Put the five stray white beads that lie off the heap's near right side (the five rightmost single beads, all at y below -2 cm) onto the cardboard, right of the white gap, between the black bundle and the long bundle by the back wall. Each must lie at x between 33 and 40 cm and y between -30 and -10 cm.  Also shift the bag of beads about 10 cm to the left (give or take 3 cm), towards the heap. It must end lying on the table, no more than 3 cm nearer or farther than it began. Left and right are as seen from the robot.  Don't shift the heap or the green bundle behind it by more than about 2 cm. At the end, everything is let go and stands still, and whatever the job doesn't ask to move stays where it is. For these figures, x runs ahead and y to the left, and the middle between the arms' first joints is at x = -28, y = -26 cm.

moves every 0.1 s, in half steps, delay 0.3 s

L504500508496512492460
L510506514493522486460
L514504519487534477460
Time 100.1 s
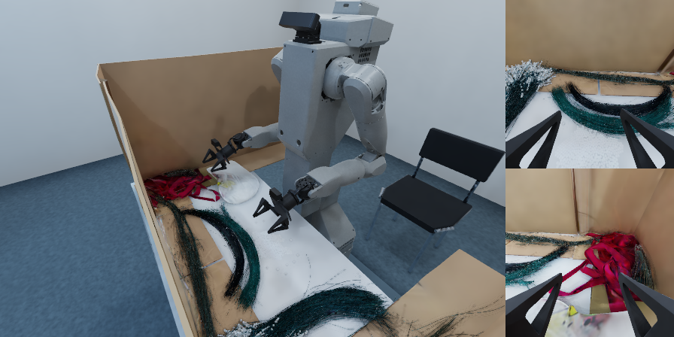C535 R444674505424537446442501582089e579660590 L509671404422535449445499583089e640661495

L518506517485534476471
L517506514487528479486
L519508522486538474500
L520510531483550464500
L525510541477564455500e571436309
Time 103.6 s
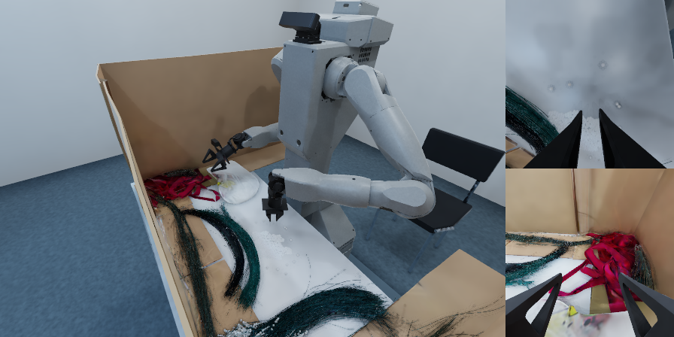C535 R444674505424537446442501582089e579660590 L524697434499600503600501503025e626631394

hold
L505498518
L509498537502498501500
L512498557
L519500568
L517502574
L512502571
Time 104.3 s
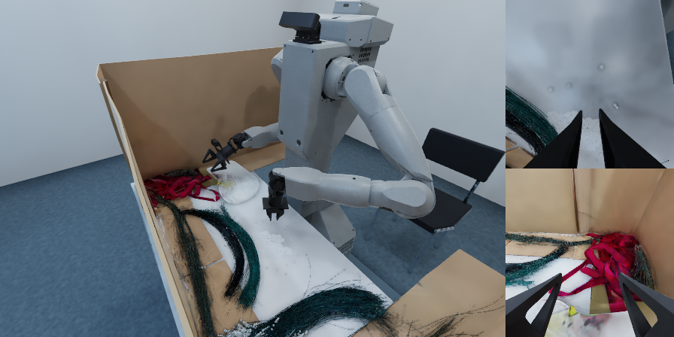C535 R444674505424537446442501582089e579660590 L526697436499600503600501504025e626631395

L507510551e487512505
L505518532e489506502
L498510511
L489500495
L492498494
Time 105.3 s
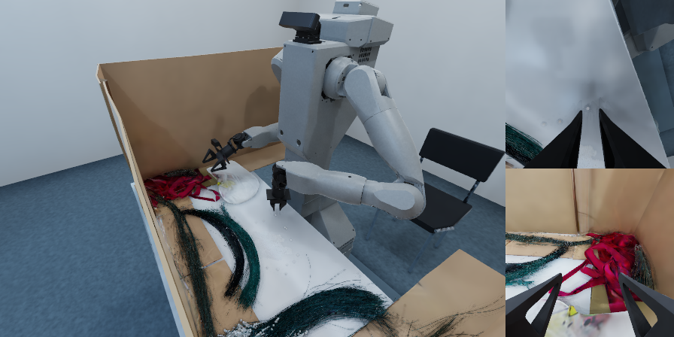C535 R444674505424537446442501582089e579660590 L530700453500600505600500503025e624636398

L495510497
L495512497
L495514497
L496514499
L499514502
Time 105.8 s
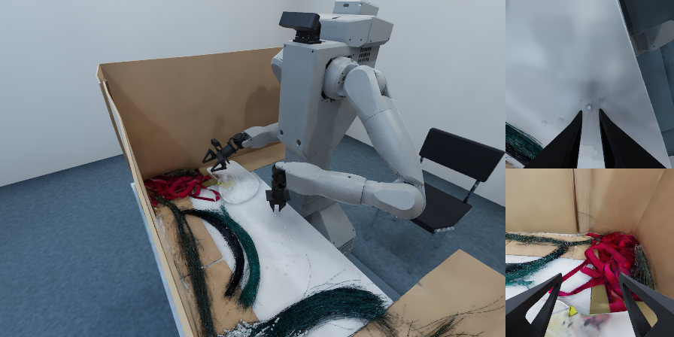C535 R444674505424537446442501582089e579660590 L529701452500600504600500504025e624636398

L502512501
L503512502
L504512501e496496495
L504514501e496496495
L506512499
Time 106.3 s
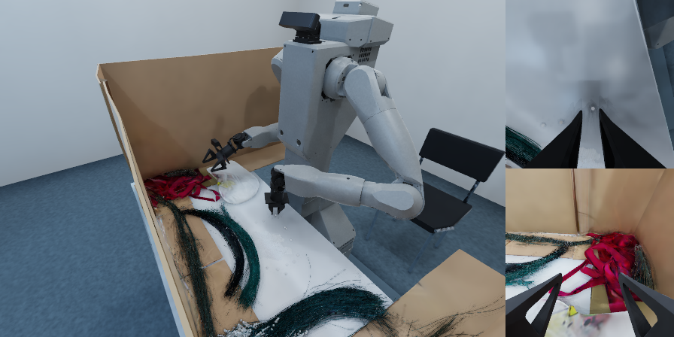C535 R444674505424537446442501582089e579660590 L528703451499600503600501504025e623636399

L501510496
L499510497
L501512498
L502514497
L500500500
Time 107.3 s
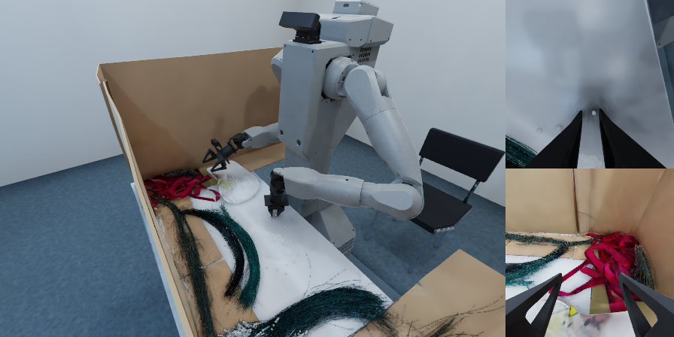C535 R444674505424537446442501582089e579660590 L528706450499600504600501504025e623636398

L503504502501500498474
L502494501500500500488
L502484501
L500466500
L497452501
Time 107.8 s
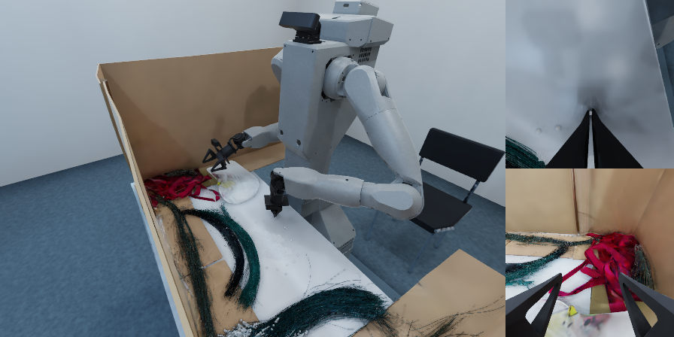C535 R444674505424537446442501582089e579660590 L528706450500600504600500504004e623636398

L498468499
L498486496
hold
hold
hold
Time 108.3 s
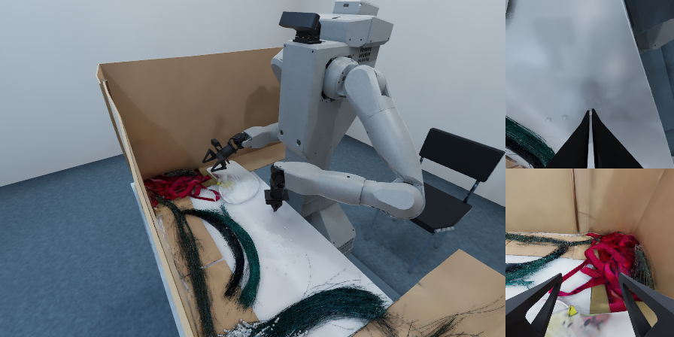C535 R444674505424537446442501582089e579660590 L527699451499600504600501504004e622635397

L497478498
L491458496
L448452484
L409456470
L376474462
L364484469e388504494
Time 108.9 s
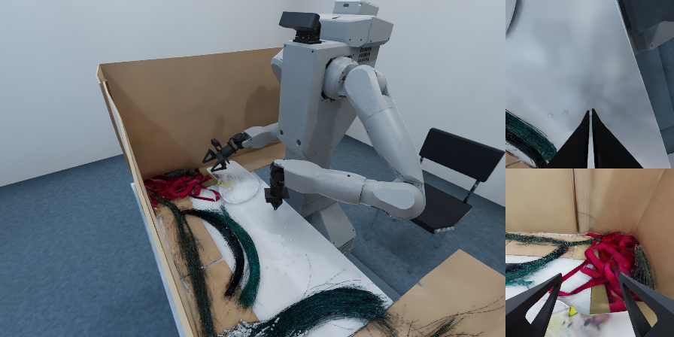C535 R444674505424537446442501582089e579660590 L527694450501600504600498504004e618634396

L369494469e385498495
L363496463e382494500
L354492455
L355488458
L365490471
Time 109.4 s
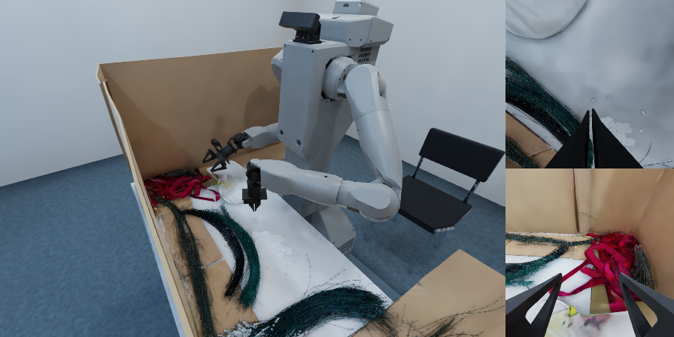C535 R444674505424537446442501582089e579660590 L501692442501600504600498504004e599635395

L370494475e387480518
L370498470e386472519
L366496463
L375512464
L388530477
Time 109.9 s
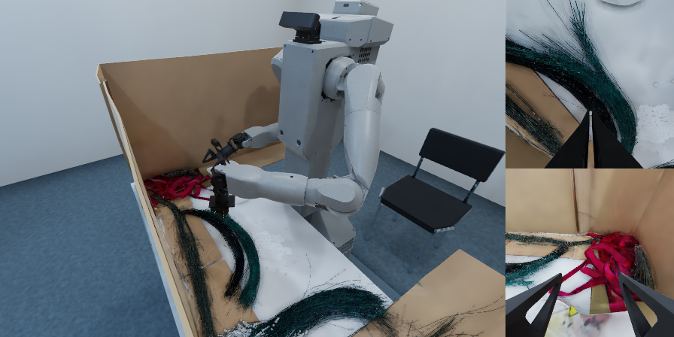C535 R444674505424537446442501582089e579660590 L469692432501600504600499504004e573634399

L433548496
L474560507
L499550512
L507540500
L506524499
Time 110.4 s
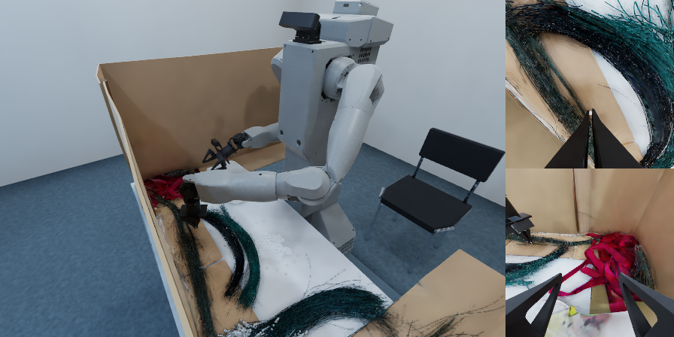C535 R444674505424537446442501582089e579660590 L443698426498600503600502504004e552631408

L501512503
L501506503500502500514e498494496
L502504504500502500512e498494496
L503504502501502498510
hold
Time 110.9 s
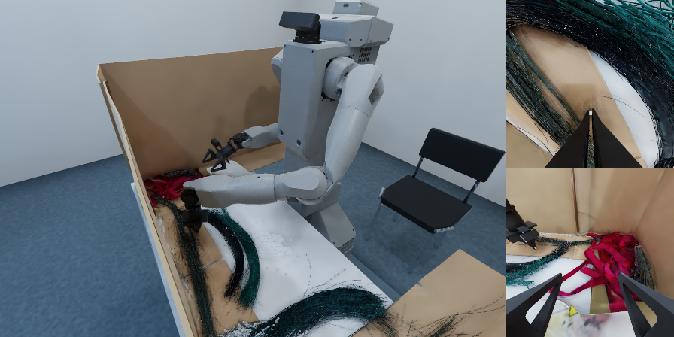C535 R444674505424537446442501582089e579660590 L444704424499600503600501504005e551632410

hold
hold
hold
hold
hold
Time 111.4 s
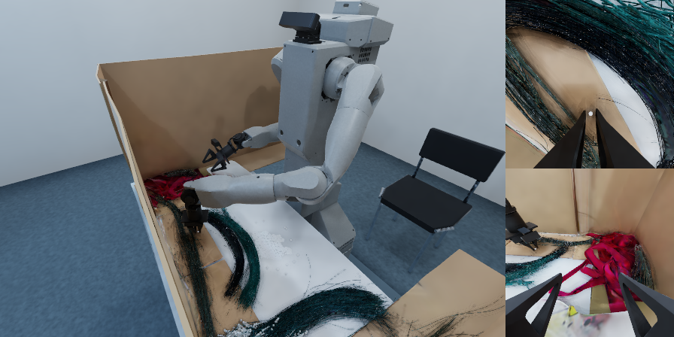C535 R444674505424537446442501582089e579660590 L444705425500600503600500503015e551631410

hold
L500474500
L503450499
L532426510499500502511
L557410509498500503511
L600440512499500502506
L624476516
L644504522e616494443
L653518531e614490449
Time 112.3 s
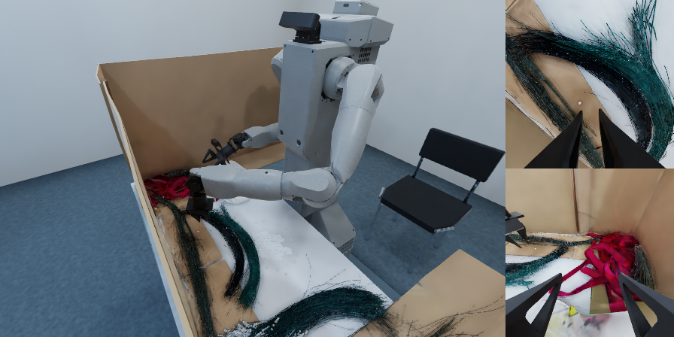C535 R444674505424537446442501582089e579660590 L454688429498600504600502502025e561629402

L646508531
L638496528
L633510525
L630526525
L593550519
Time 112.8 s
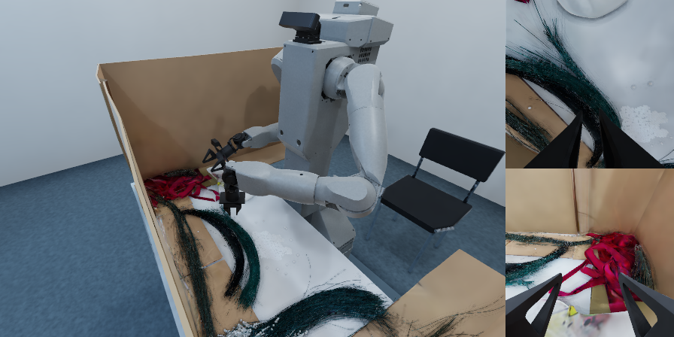C535 R444674505424537446442501582089e579660590 L485689436500600504600500503025e584628391

L555564511
L516554501
L503536507
L495520504
L498514503
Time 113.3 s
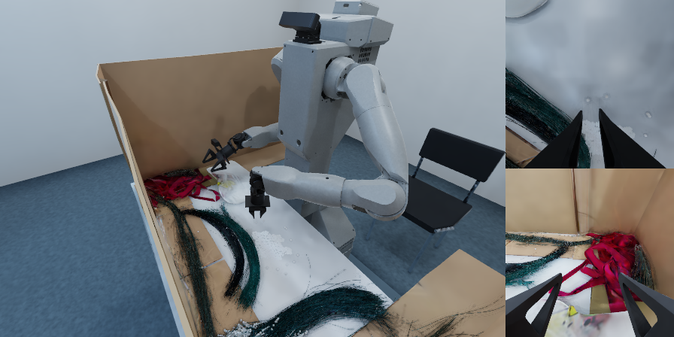C535 R444674505424537446442501582089e579660590 L508699440501600504600499504025e602628389

L502510501
L502506501
hold
hold
hold
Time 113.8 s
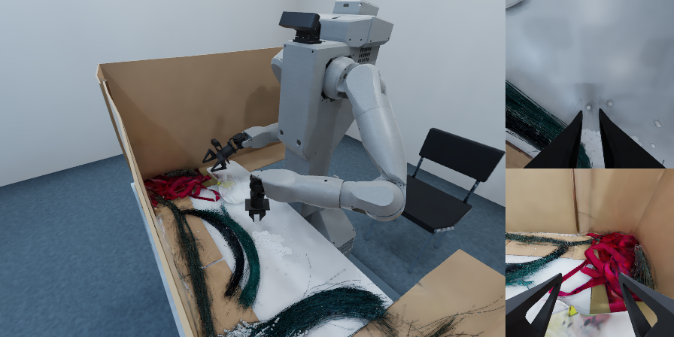C535 R444674505424537446442501582089e579660590 L507703440500600504600500504025e602630390

hold
L495506504
L493512507499500502500
L494516506
L499516504
L503514502
L503510499
L502504501498500499475
L502502501498500499475
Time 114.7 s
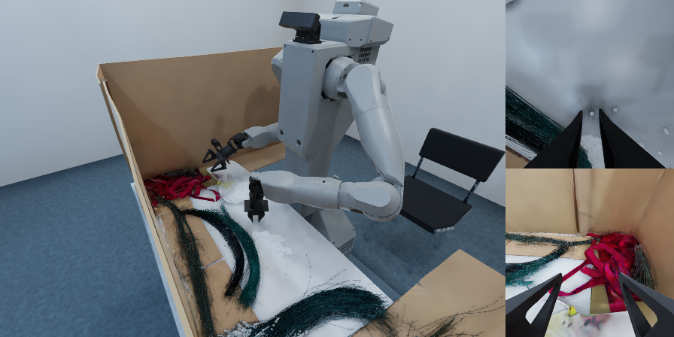C535 R444674505424537446442501582089e579660590 L506705440499600503600501504025e602631391

L497502501500500500488
L494502501
L496502499
L496502499
L497492501
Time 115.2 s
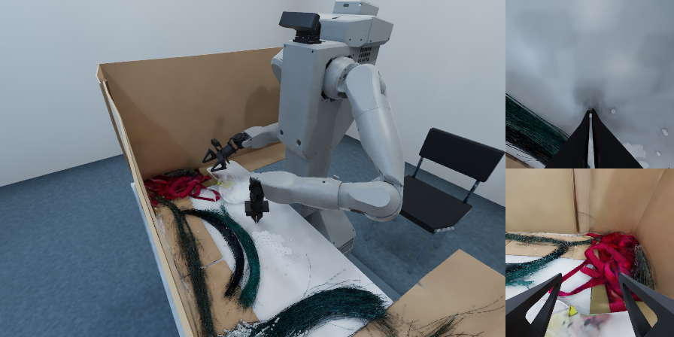C535 R444674505424537446442501582089e579660590 L507706441500600503600500503004e602631391

L497484501
L498466499
L498450499
L497462498
L497482491
L502498494
L503500495
L504498498
L504498498
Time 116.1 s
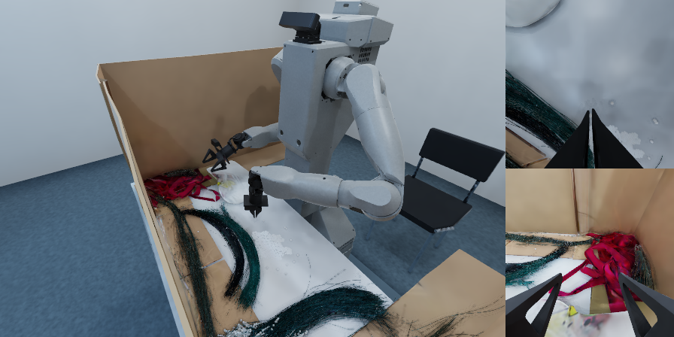C535 R444674505424537446442501582089e579660590 L505699442499600503600501503004e601630390

hold
hold
L495478497
L491456496
L449450483
L407452466
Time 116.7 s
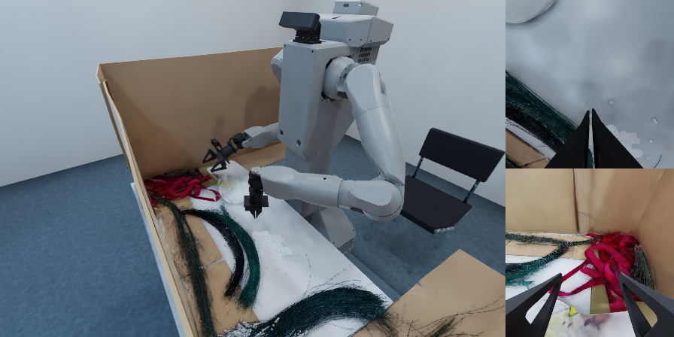C535 R444674505424537446442501582089e579660590 L506699441500600503600500503004e599629390

L375470452
L365482460
L370494463
L372496462
L372496462e394486525
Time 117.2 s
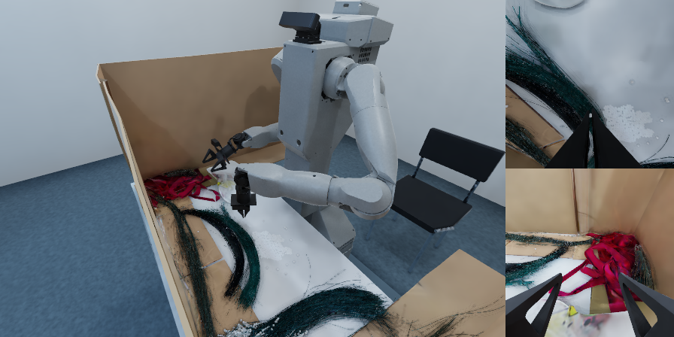C535 R444674505424537446442501582089e579660590 L487691432500600503600500504004e587627390

L369494462e392480528
L376510462
L389534468
L436554488
L475564505
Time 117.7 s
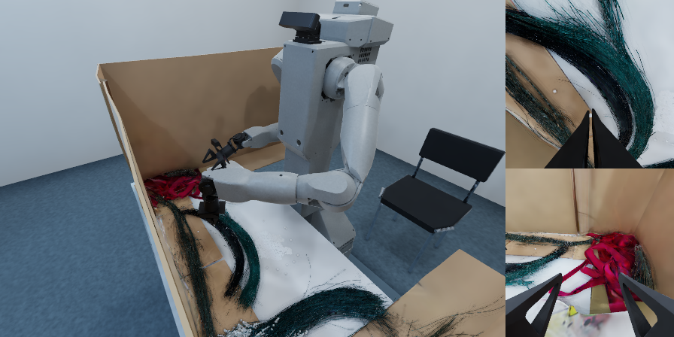C535 R444674505424537446442501582089e579660590 L460691422500600502600500504004e566626396

L498550513
L505540503
L503522499
L499512502
L499506502499500502514
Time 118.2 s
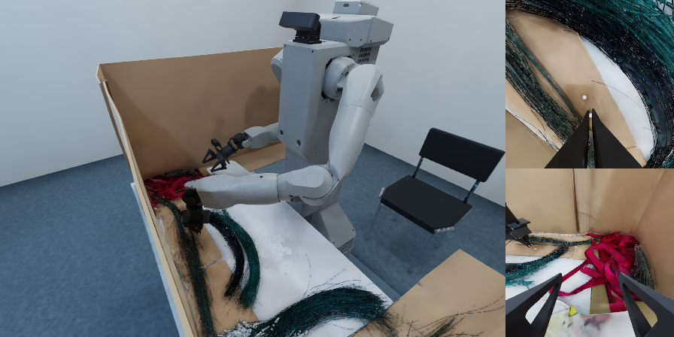C535 R444674505424537446442501582089e579660590 L447702420500600503600500503004e553627404

L500504500499500502512
L500502500500500500509
L501502503
L499502504
L501502503
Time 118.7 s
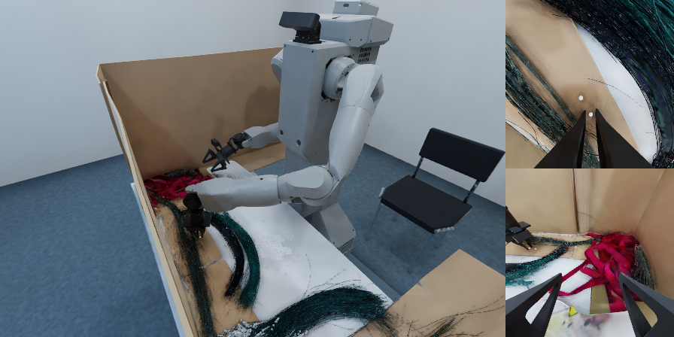C535 R444674505424537446442501582089e579660590 L448704418500600503600500504014e554628404

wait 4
L500478500
L502456501
L522428510499502502511
L543410512501500503511
L583432513499500502507
L608464519
L628494528
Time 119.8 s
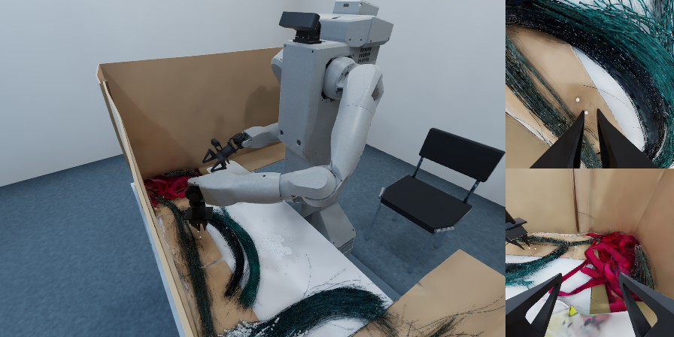C535 R444674505424537446442501582089e579660590 L451696423500600503600500502021e557627401

L637512540
L635512540
L627504537
L625502536
L627504537e594482474
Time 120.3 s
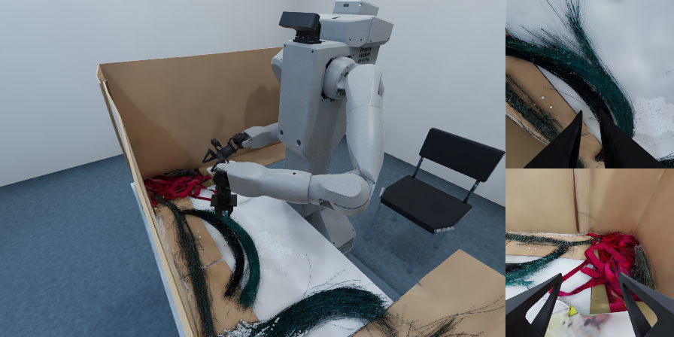C535 R444674505424537446442501582089e579660590 L477688431499600503600501503025e578625390

L622518537e589484483
L616528532
L576544520
L542556509
L513550502
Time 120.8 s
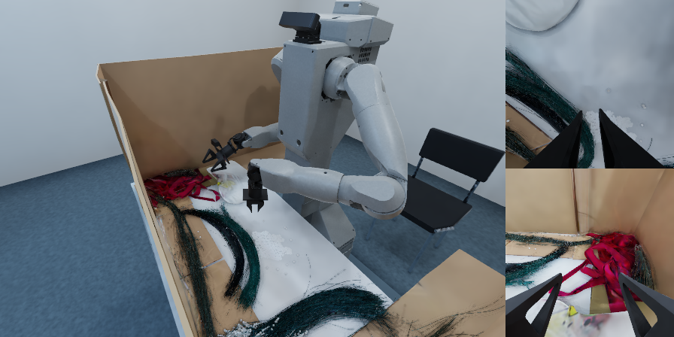C535 R444674505424537446442501582089e579660590 L507690441499600503600501503025e599623386

L502536504
L499522502
L497516501
L499508502
L499506502
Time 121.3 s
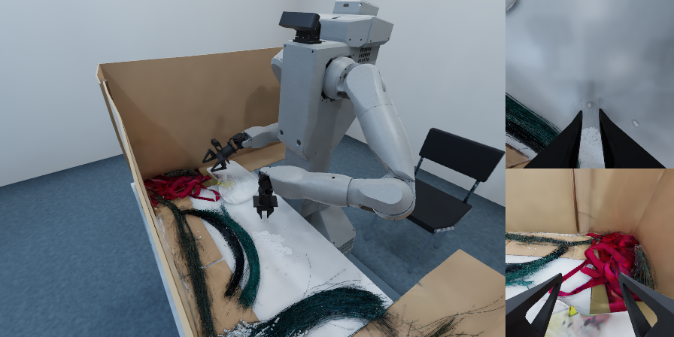C535 R444674505424537446442501582089e579660590 L515701442500600503600500504025e607625387

hold
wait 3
L501506503
L501512503
L501516503
L502516501
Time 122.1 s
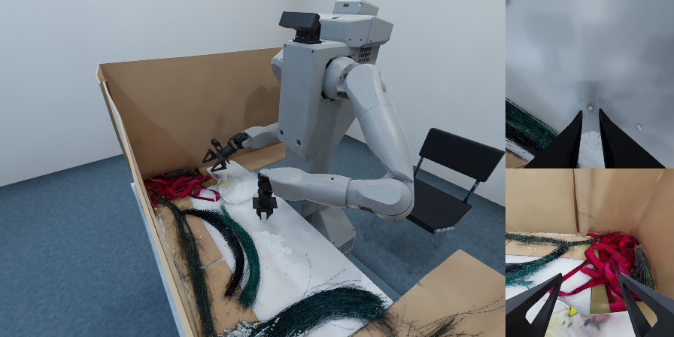C535 R444674505424537446442501582089e579660590 L515703442499600502600501504025e607626388

L500512500
L500508500
L499502502502500501475
L499500502502500501475
L498502499502500501487
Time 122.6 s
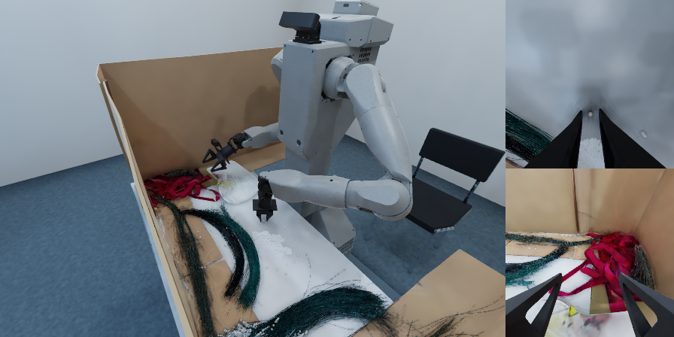C535 R444674505424537446442501582089e579660590 L515706442499600503600501504025e607627388

L500502500
hold
hold
L499492497
L501482498
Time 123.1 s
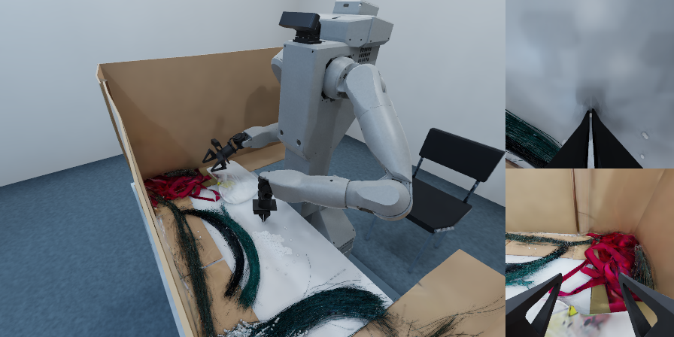C535 R444674505424537446442501582089e579660590 L515706443499600503600501503003e607627388

L502464501
L501450503
L495460497
L490478493
L497494498
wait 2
L497476501
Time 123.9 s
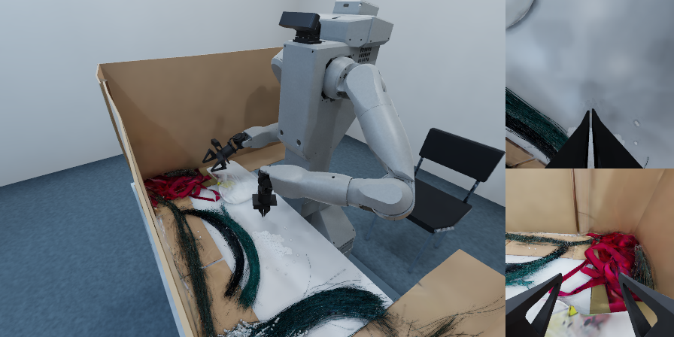C535 R444674505424537446442501582089e579660590 L514699443498600504600502503003e607625387

L494456498
L456450480
L419452462
L389468447
L377480450
L380492455
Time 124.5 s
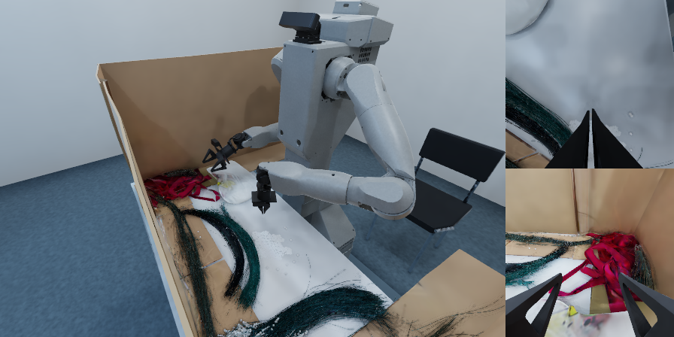C535 R444674505424537446442501582089e579660590 L512694441501600504600499503003e604624386

L382496454
L382494454
L378490452
L377492453
L379496454
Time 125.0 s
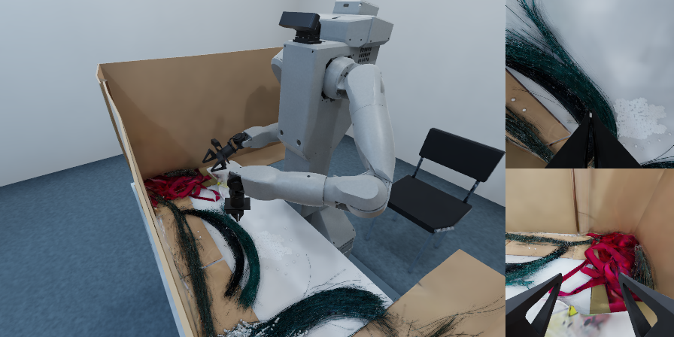C535 R444674505424537446442501582089e579660590 L482692426500600503600500503003e583624389

L392516461
L404534467
L441548484
L475552498
L496544509
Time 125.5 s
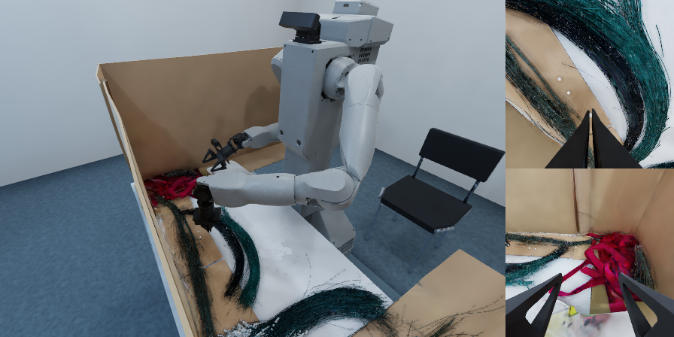C535 R444674505424537446442501582089e579660590 L457694415499600503600501503003e564624395

L504536505
L504520498
L500510500
L500504500498500499514
L500500500498500499512
